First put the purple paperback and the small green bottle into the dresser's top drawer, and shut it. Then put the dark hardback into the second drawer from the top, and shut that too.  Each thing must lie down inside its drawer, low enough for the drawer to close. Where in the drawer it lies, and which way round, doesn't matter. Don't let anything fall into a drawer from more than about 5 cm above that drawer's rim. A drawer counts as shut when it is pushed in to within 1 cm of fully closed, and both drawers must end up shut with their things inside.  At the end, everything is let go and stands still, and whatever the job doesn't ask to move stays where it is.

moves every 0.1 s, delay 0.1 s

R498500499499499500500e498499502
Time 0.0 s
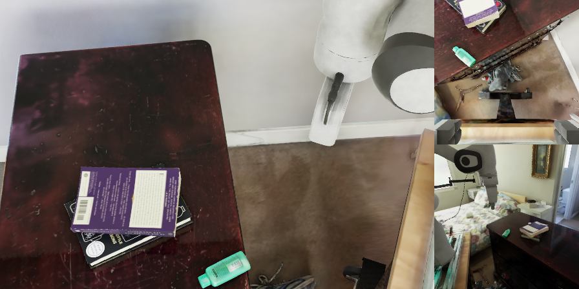C554 R544663380502600501536498593079e649575338

R491501497496498501500e492496508
R480503494492496501500e481491517
R470507493489494502500e469487525
R462510493488493502500e459486529
R457513494487493503500e452488529
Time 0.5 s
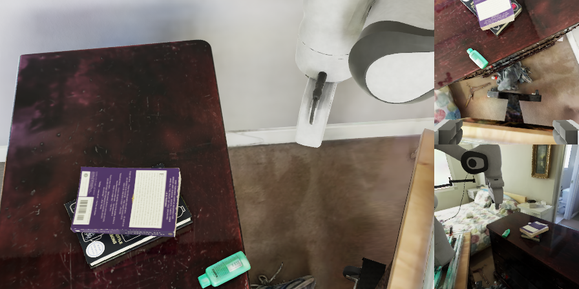C554 R537664378501600492531508595077e642572343

R452518496486494503500e442491528
R447526499487494503500e433495524
R446533503491495503500e427501518
R445538506494495503500e424508509
R447542509498495504500e425515499
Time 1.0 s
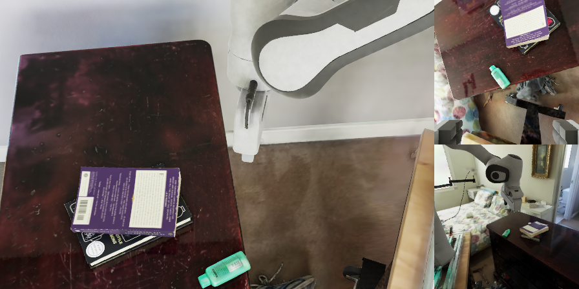C554 R510677377497595470518530594077e609570355

R448545513501495504500e426522491
R451544515506494504500e430527480
R453541515508493505500e437532472
R457537518510493505500e445534470
R461530517512492505500e455535468
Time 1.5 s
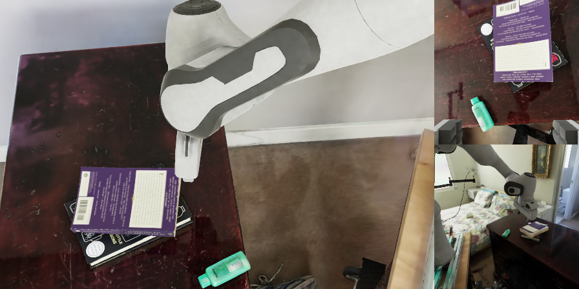C554 R488697382494597475506525597077e577580350

R463521511513491505500e465534466
R467515508512492505500e473531468
R473511507510493505500e480527474
R480506505508494503500e487520481
R489503503505496502500e493512488
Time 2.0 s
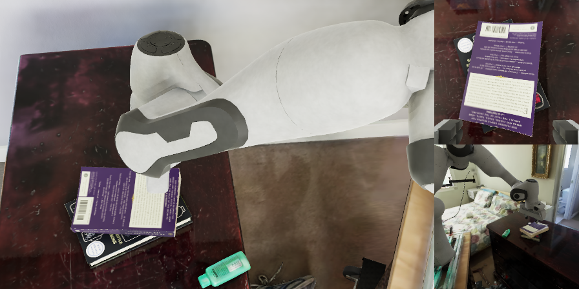C554 R469709388487599496489503599077e559596335

R496500502e497505495
R500500502
hold
hold
hold
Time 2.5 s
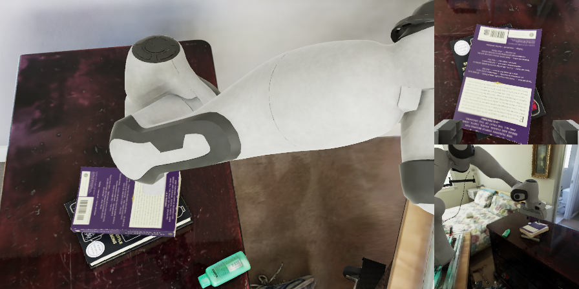C554 R467709389486599498487500599077e557599332

R488504500500501500500
R477507499500503500500
R467511498500503500500
R466512498500503500500
R466511498499504500500
R466511498499504499500
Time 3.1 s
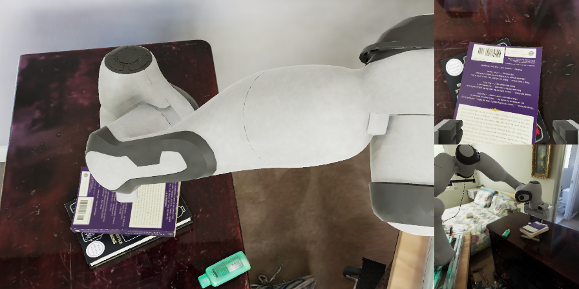C554 R455713387486599499491500600077e551608333

R466511498500503499500
R466511498500503500500
R466510497500503500500
R466511498500503500500
R466512499500504499500
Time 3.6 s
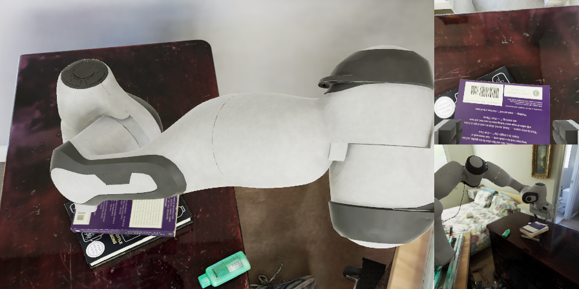C554 R438718386485599500497500600077e543623336

R467514499500504499500
R471519499
R475523499500502500500
R486529500
R495532500
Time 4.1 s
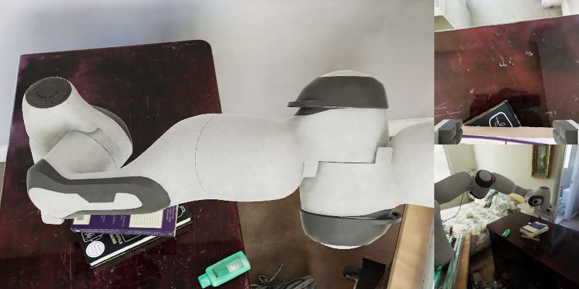C554 R425727385486599500502500600077e538640344

R505522501
R509511500
R513501496500497500500
R514498491500495500500
R514499488500492500500
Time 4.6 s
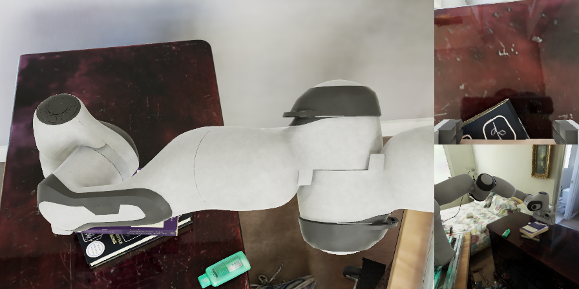C554 R428736384486599500499500600077e538643343

R513499489500491500500
R514499489499491500500
R514499489499491500500
R515499489500490500500
R515499490500490500500
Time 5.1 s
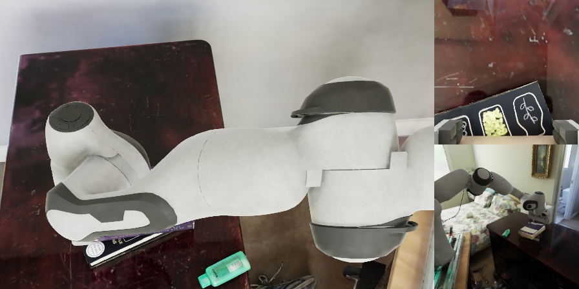C554 R434735378487599497483500598077e540635338

R515499491500491500500
R515499493500492500500
R512499494500494501500
R511500495500494501500
R507500497500497500500
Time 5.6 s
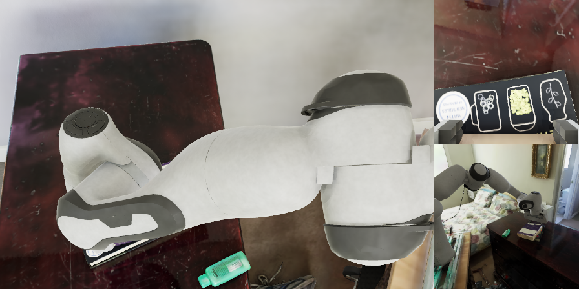C554 R440735373487599496468500595077e542629334

R503501500
R489502496500498500500
R477503491500495500500
R467505487500493500500
R466506489500493499500
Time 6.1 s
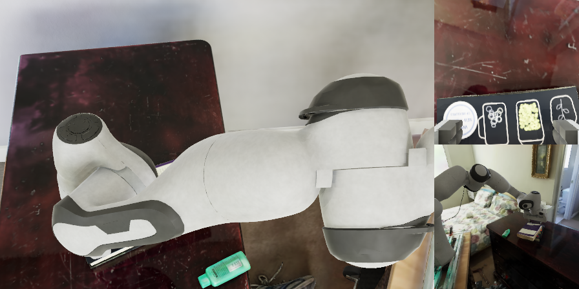C554 R435735370487599495461499592077e541632335

R472513492499494499500
R477519493499496499500
R491521500
R502516503
R513505510
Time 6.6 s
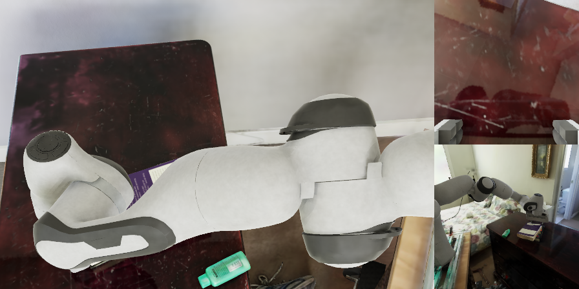C554 R426743367488599493454500589077e538647341

R518498514500502501500
R523496518500503501500
R527499521500504500500
R528500521500504499500
R528500521500504499500
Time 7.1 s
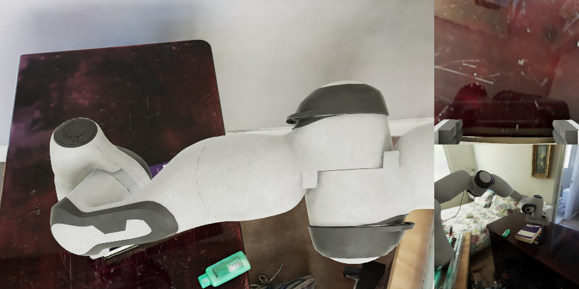C554 R434743373487599494458500591077e539639339

R528500520501503500500
R528500520501503500500
R528499520500503500500
R528499519500504499500
R518500513
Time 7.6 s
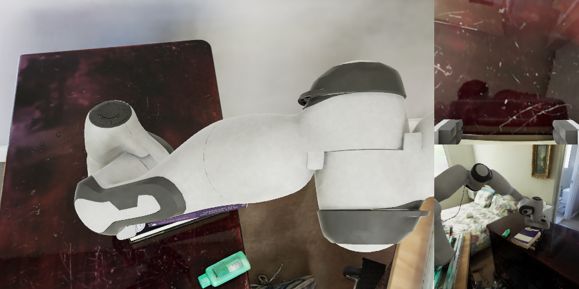C554 R448742384487599495465500594077e541629339

R515500509500502500500
R515501509
R515501509
R513501508500501499500
R510501507500502500500
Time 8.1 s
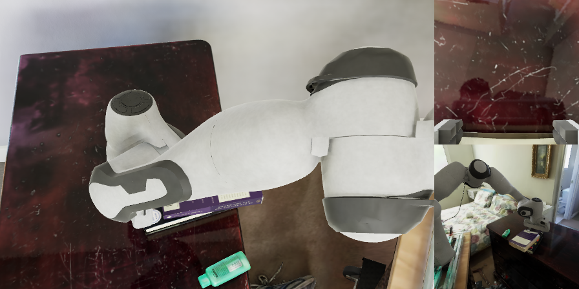C554 R455741389487599495467500595077e542624339

R510501506
R510501506
R508501505
R507501505
R508502505500501499500
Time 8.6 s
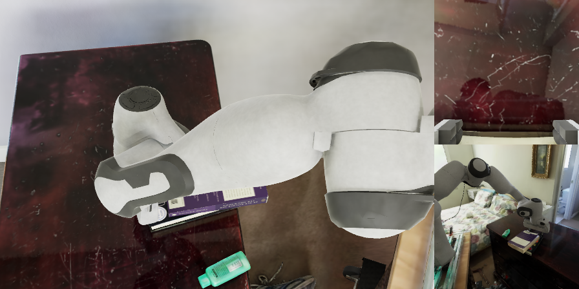C554 R458741390486599495469500595077e543622339

R509502505
R508502505
R508502505
R508502505501501500500
R508503505
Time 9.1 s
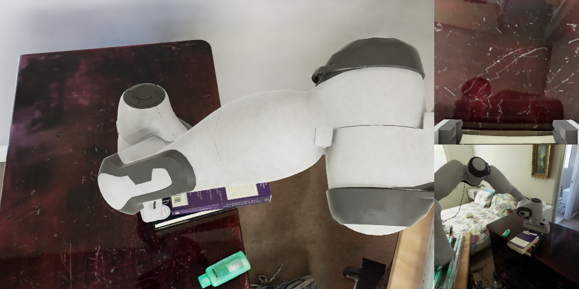C554 R460740392486599495470500595077e543621340

R507503504
R504503501
R504503501
R504503501
R504503501
R504503501
R504503501
R504503501
R503488505500500500460
R502473509499500501460
R507467518498501503468
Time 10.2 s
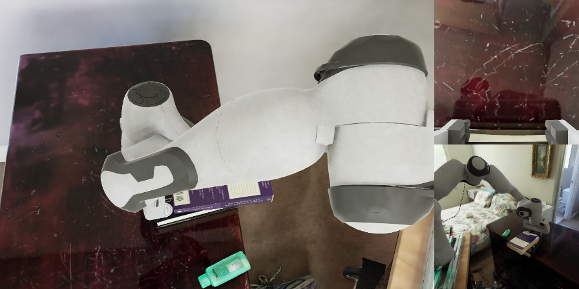C554 R461740393486599496471500596064e543620340

R513473523497501504489
R518484527497501503510
R516484526497501503500
R515482524496502503500
R517483526496502503500
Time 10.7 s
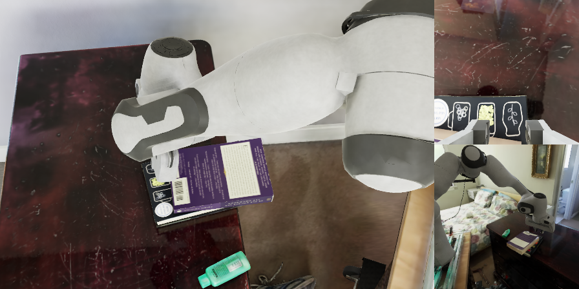C554 R467725406479598492473502596030e548609347

R518490528496502503500
R518494528496502503500
R519501527497502504500
R520504526497502504500
R520508526498502504500
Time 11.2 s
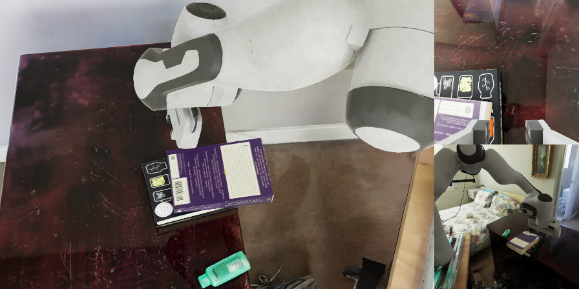C554 R476722419474596488477506597030e551604354

R521510525498502504500
R520512523498502505500
R521513523498502505500
R521514524499502506500
R522514523499502506500
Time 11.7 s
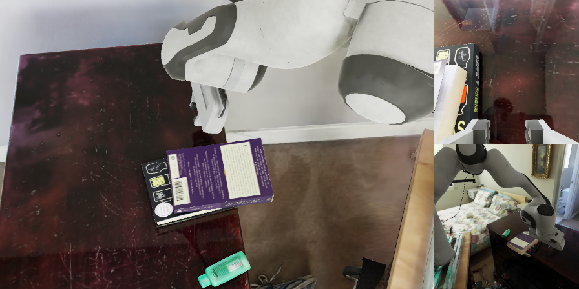C554 R488727433466593486481508598030e553605365

R522514522499502506500
R522514522499502506500
R521515522499502508500
R521516522499501509500
R520518522500501510500
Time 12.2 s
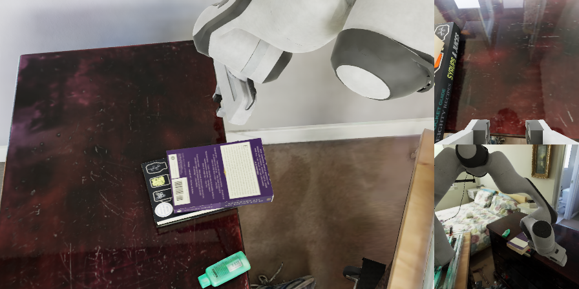C554 R499734443456589486484507598030e554607374

R517519522500502510500
R513524521500502512500
R509527520500502513500
R502530519501502515500
R497530516501501515500
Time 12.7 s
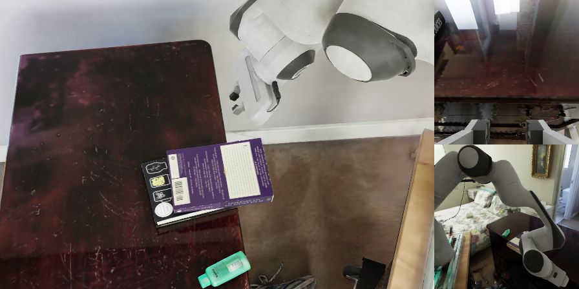C554 R508746455437577488486504599030e556615388

R495518509500501509500
R496515507500501506500
R494513506500500507500
R495514504500500506500
R500515506500501505500
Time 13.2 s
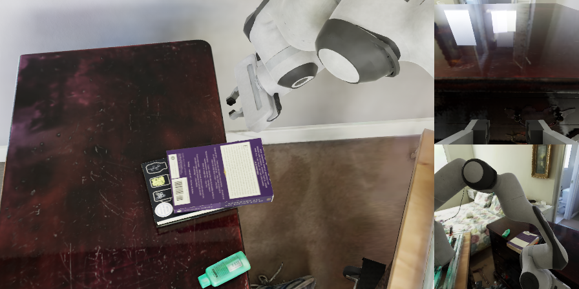C554 R506756459425566489487501599030e556625396

R497508506500501505500
R496507503500500503500
R500510503500500503500
R498506504
R499505503
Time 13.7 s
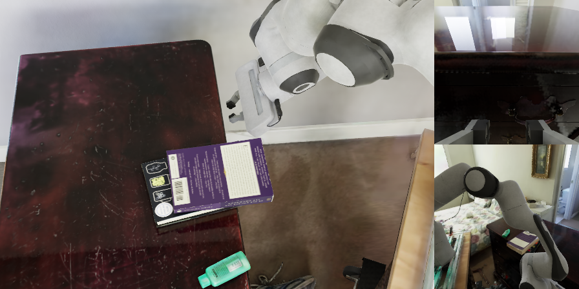C554 R506760461422561490487500599030e557631400

R500506503500500502500
R499505503499500503500
R500505502
R501506503500500502500
R500505503
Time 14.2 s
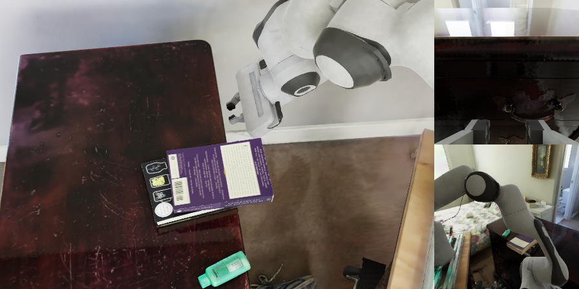C554 R506763462420559490488501599030e558634401

R500504503500501502500
R500503502
hold
hold
hold
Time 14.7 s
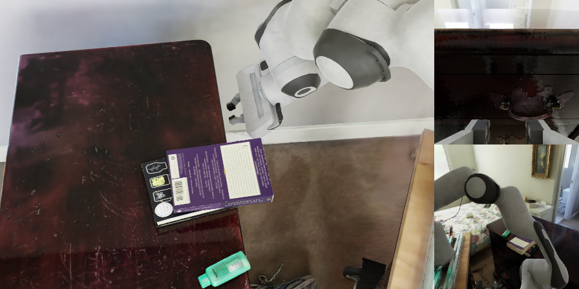C554 R506764462419557490488500599030e558636402

R495504499
R489507498
R491507499
R493505500
R494504501
R495504500
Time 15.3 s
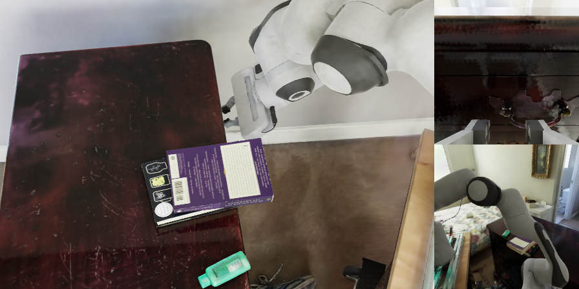C554 R503766462418557490488500599030e557639402

R495505499
R495503499
R494504500
R494505500
R494505500
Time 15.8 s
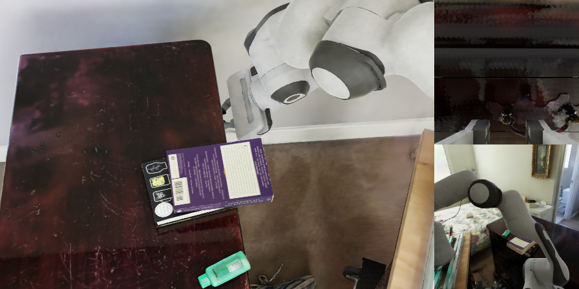C554 R500768461418557490488500599030e557641402

R494504500
R496503500
R499502500
hold
hold
